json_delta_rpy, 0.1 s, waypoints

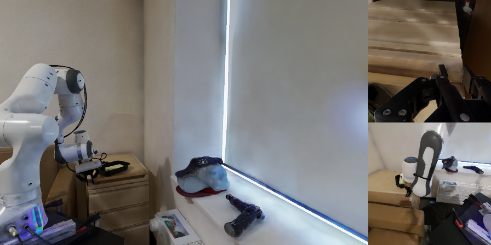R 516 300 -26, 25 10 -96, -79 59 -15, 28. Camera -373 -812 524, 88 46 -13, 47 -88 2

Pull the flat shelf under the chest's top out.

{"arm": {"position": {"x": -29.9, "y": -41.6, "z": -0.1}, "rotation": {"roll": 0.0, "pitch": 0.2, "yaw": 0.1}, "grip": 0.00}}
